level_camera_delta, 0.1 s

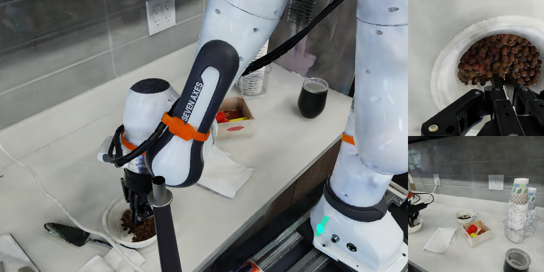R -142 700 526, -15 98 -11, 61 0 -79, 8. Camera 745, 1 65 76, 100 -2 0

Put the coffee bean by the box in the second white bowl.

R501495501500500501492
